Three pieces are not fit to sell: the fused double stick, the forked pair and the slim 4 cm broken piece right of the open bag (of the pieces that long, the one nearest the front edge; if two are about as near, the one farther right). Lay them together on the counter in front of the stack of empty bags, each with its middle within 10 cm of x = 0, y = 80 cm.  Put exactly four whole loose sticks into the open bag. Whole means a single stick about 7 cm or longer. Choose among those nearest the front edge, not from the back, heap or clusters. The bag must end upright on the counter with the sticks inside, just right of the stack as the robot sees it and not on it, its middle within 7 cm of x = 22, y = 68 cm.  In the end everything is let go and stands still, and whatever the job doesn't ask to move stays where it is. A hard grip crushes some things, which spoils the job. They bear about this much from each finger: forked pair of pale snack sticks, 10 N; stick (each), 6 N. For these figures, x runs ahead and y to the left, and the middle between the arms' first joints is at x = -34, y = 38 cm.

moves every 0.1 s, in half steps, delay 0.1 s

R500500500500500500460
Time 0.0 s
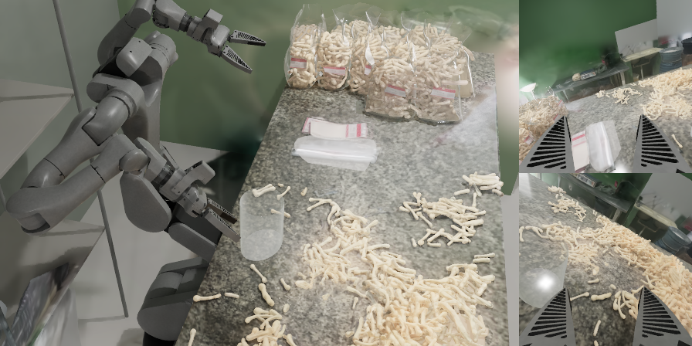C539 R485815576574565481509463408119e360780550 L500762726590536476465528411119e363779760

R500500500500500500460
R500500500500500500460
R500500500500500500460e493484498
R500500500500500500461e493484498
R499502502501500502484
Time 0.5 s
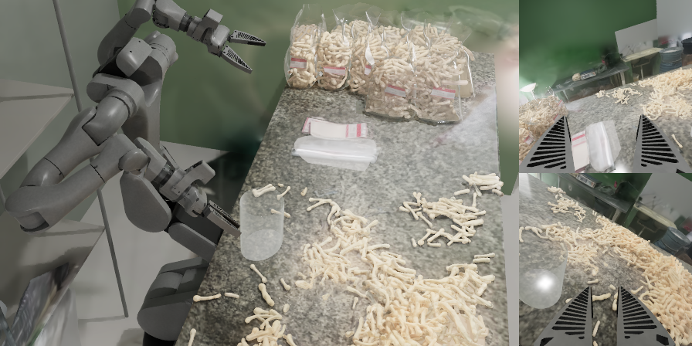C539 R485815576574565481509463408036e360779550 L500762726590536476465528411119e363779760

hold
hold
hold
hold
hold
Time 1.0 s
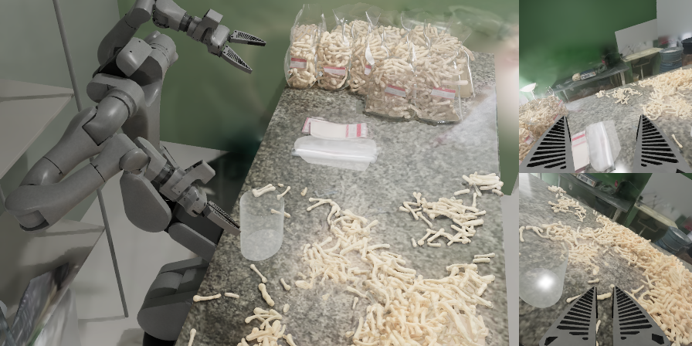C539 R485815576573565481510463408027e360778549 L500762726590536476465528411119e363779760

hold
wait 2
R505502505500496500500e502504501
R522506513501488504500e522502490
R541510516502480508500e552496476
R554506517499474511500e572486468
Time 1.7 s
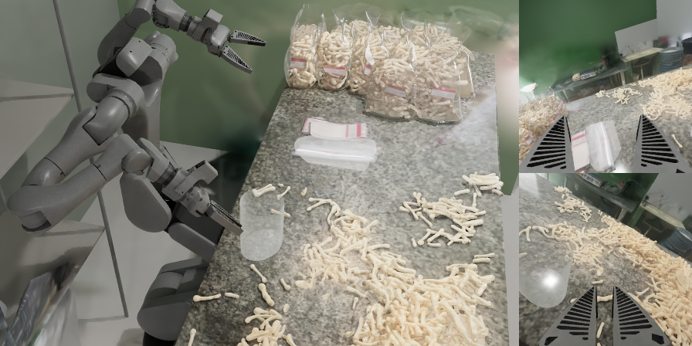C539 R488816579573568487516465408027e364777547 L500762726590536476465528411119e363779760

R552504509496472516500e585472463
R548496495494472518500e586458465
R538490480493478519500e579450471
R525484469493486519500e567448478
R515480465493492514500e550452485
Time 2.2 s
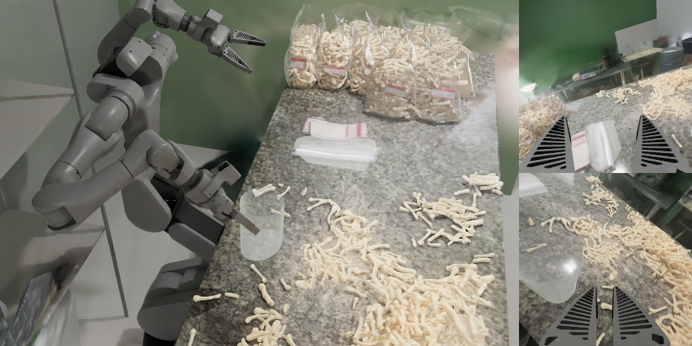C539 R497819581561579503542471414027e382769540 L500762726590536476465528411119e363779760

R511482470494496508500e529468492
R502496485495498505500e514486496
R500498492
R500498494
R497502497
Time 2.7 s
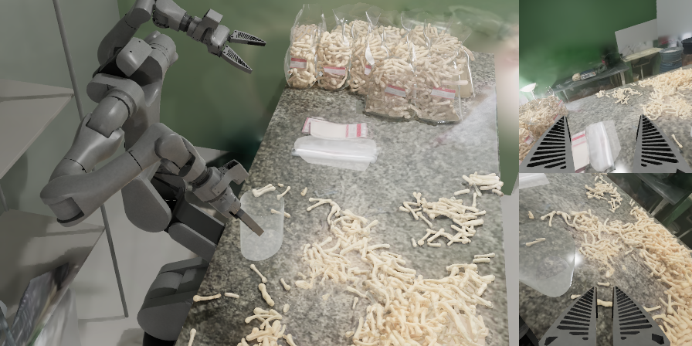C539 R499816577557582502546471416027e389763538 L500762726590536476465528411119e363779760

R497502497
R497502497
hold
hold
hold
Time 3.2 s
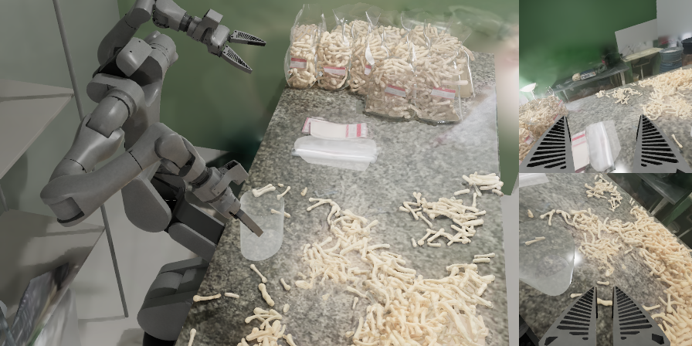C539 R499816577556583502546470416027e389763538 L500762726590536476465528411119e363779760

hold
R505498503501500498500e498504501
R520494507505500495500e500506500
R541484516510498489500e504506499
R564468522512496484500e508504498
R579460526514494482500e512504499
R595442529514490476500e514504498
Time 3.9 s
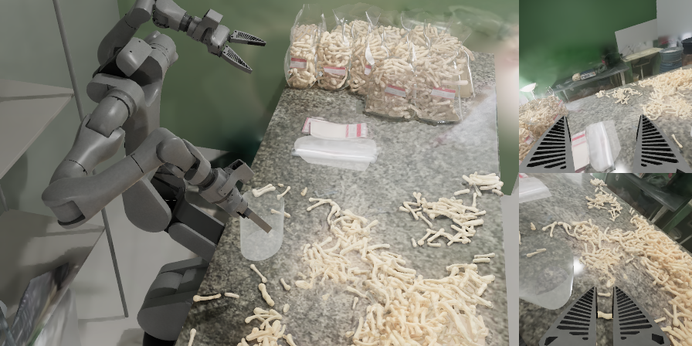C539 R507815581561579509546474415027e389765538 L500762726590536476465528411119e363779760

R604424532515484469500e512506499
R597422538513478470500e514506498
R587422541509474471500e518504497
R579418541502468470500e520502497
R561424544494462470500e520502497
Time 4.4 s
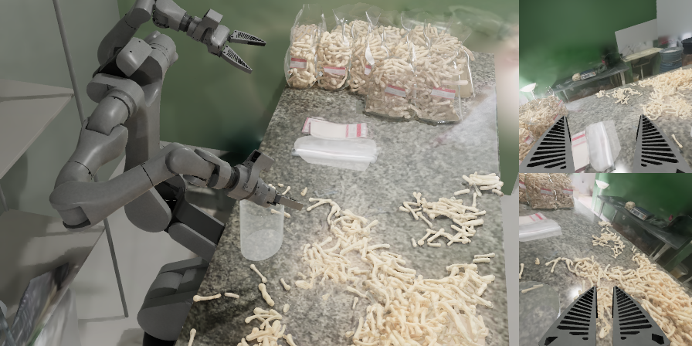C539 R529801590572563529556472422027e392767538 L500762726590536476465528411119e363779760

R540434543486456473500e518500497
R515462541480452478500e515500496
R494486531473450482500e515498496
R474516517468448488500e514498496
R454548500462448496500e514496496
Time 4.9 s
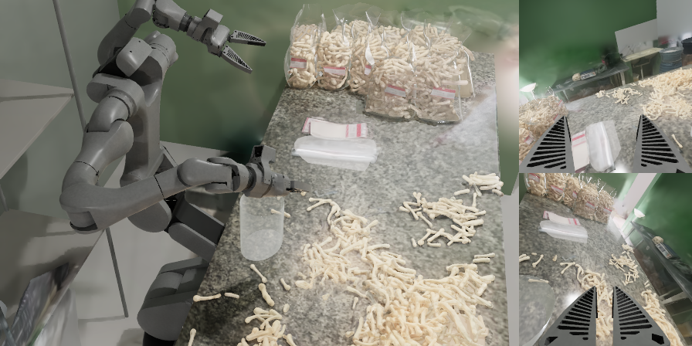C539 R531798600564559549577452457027e396768537 L500762726590536476465528411119e363779760

R440566479457450503500e514494496
R432574456454454506500e514494496
R431574434453458509500e510494497
R424584423454462514500e508494498
R431568413458468513500e508494498
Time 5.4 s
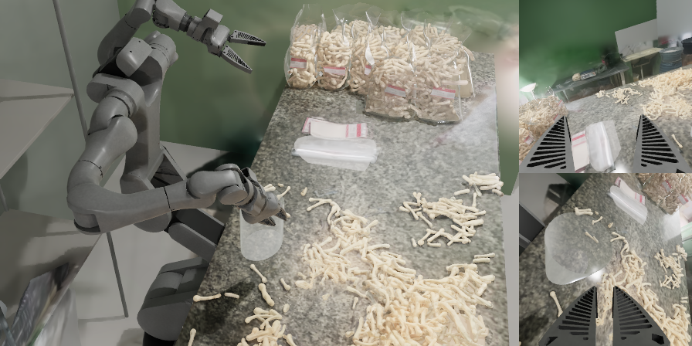C539 R512822591536583543588455513027e399768536 L500762726590536476465528411119e363779760

R439554411462472514500e506494498
R446548421469478515500e506494498
R471520437475484507500e504494499
R483508461485492504500e500496500
R493502483494496502500e498498501
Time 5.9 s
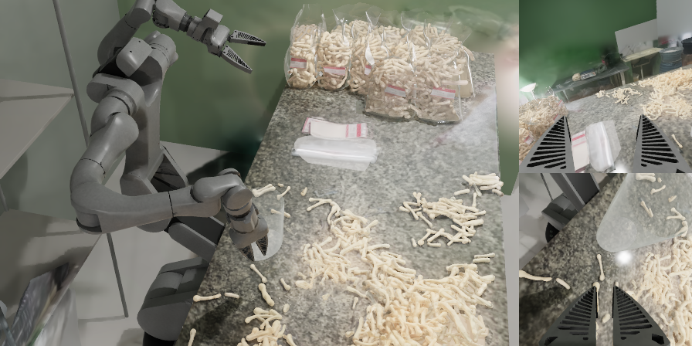C539 R497836572518596523588474540027e400767536 L500762726590536476465528411119e363779760

R502494493
R501498496
R501498498
hold
R501498498
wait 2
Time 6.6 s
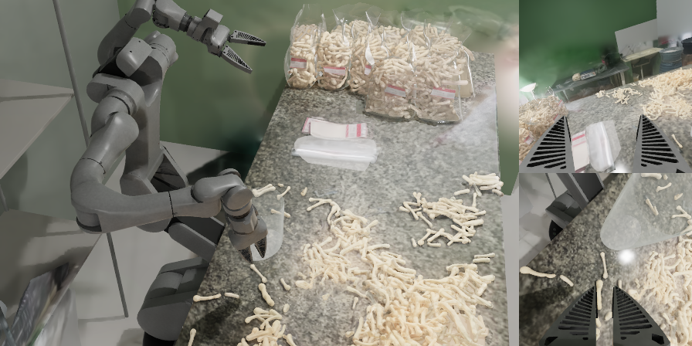C539 R497836571518596522587474541027e400766536 L500762726590536476465528411119e363779760

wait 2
R502500501e498498501
R508504506501498498500e500500500
R518506514500494494500e504504501
R525514522502490493500e511510501
R532514533504486491500e519512501
